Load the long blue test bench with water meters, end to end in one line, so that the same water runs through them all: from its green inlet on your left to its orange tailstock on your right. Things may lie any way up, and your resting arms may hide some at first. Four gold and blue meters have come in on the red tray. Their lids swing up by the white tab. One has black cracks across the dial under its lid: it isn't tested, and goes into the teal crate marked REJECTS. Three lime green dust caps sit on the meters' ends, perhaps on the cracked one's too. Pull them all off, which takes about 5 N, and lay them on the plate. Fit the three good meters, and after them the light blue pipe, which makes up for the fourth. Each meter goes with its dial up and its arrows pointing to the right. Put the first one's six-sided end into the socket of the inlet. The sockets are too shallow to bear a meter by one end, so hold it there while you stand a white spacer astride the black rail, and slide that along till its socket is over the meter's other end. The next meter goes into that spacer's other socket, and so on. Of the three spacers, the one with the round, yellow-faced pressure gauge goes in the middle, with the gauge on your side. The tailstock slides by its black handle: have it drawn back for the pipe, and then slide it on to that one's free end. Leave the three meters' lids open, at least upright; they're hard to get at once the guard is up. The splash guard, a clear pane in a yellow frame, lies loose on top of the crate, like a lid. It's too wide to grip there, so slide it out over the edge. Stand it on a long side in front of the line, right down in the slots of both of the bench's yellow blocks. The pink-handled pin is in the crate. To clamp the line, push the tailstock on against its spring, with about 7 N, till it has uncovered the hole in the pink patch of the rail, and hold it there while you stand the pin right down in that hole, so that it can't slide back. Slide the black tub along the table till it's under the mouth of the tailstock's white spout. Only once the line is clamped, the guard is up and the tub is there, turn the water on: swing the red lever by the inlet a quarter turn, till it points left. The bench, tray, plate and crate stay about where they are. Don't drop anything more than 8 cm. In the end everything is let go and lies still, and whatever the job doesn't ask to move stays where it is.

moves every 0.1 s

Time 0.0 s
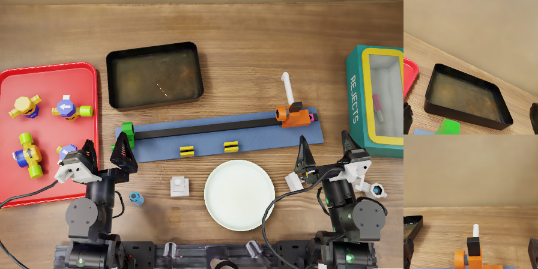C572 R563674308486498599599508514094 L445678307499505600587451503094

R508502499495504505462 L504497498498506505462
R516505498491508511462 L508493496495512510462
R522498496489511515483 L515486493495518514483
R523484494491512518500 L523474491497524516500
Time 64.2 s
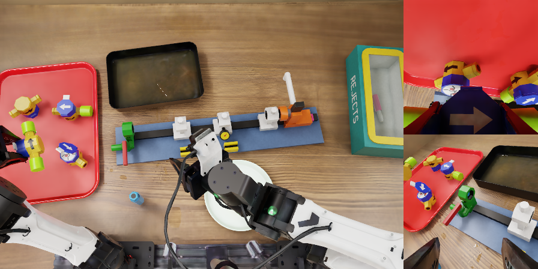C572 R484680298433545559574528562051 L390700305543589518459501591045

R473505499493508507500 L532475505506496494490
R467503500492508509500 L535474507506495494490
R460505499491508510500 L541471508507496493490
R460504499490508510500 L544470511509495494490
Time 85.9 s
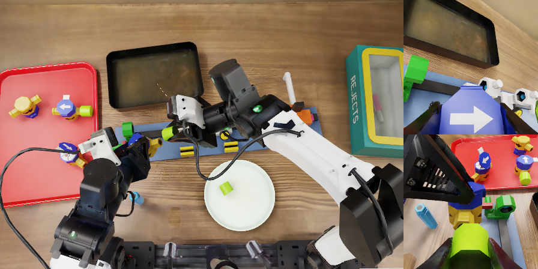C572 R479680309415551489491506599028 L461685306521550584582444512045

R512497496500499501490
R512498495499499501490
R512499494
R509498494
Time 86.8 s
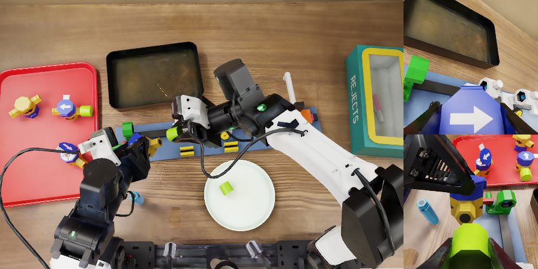C572 R481680308415551488490507599028 L461685306521550584582444512045

R505497495
R503499497
R501501498
hold
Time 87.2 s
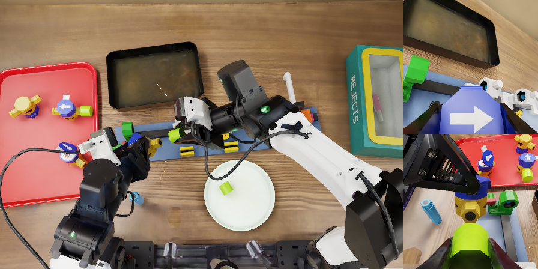C572 R482680307414550488490507599028 L461685306521550584582444512045

hold
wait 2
R509506490500500494490 L502498507501500504490
R518512479500500489490 L505495514501500509490
R524516474502500486490 L506492520502499513490
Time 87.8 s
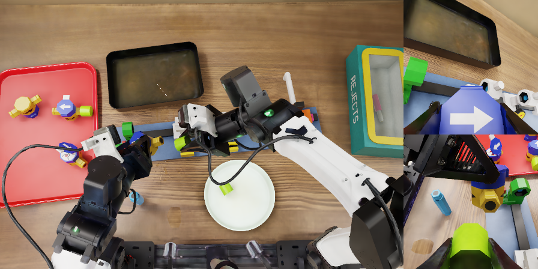C572 R487682302418555485490511599028 L462686308520551584584448512045

R518514483504500488490 L503489518503499512490
R520514482505500487490 L501489518504498512490
R524516479505500485490 L501493518504498514490
R529516476506500484490 L503496520503499515490
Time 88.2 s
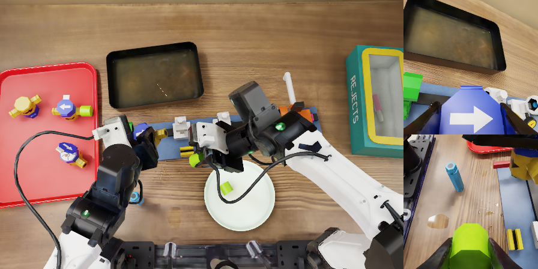C572 R495685294426566486492512599028 L464685313513552584590458512045

R522512484507500487490 L501496516503498513490
R523516485506500486490 L501495517503498514490
R526520482505500483490 L503495519504499516490
R530523478505500481490 L504496521503499517490
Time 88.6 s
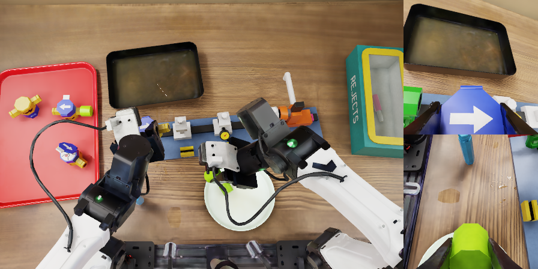C572 R502688287435575487493511599028 L465687317507553584594469512045

R529525481506500482490 L503500520503499518490
R529529483506501481490 L502502520503499517490
R529531484505502481490 L501502519503499516490
R526533487506502481490 L496513514501498513490
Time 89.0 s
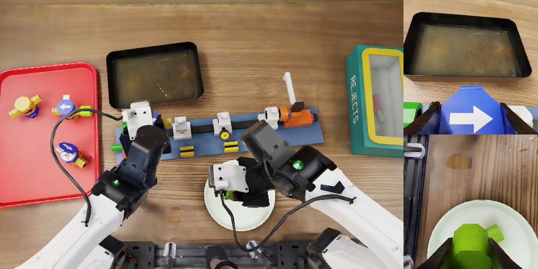C572 R512697278450586490493507600028 L467691323498554584598487511045

R524533490507503482490 L491524509499497510490
R522535492507503482490 L486536504497497509490
R515524499506504487490 L487535497495498508490
R514527500504504487490 L488534495495499506490
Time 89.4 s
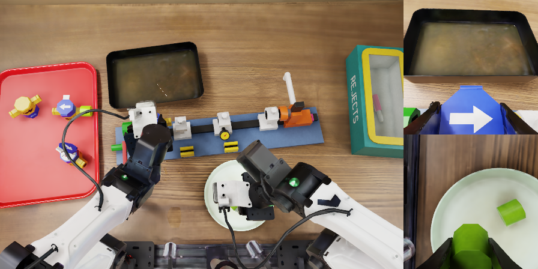C572 R518706273463593494494504600028 L466698325494553584599492512045

R514531499504504486490 L493525498497500503490
R516536495502503485490 L494526498497500503490
R514529497501503487490 L495524496496501503490
R511526499502503490490 L494516495497501502490
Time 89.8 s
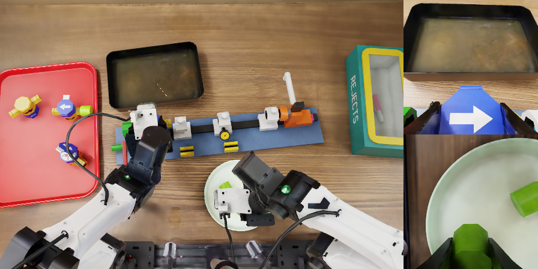C572 R522715271473596495495503600028 L466702326494553584599493512045

R507523501502502492490 L494508495499500502490
R507523500502502492490 L494504495
R507520500501502493490 L494502496501500501490
R505515501501502494490 L494501496
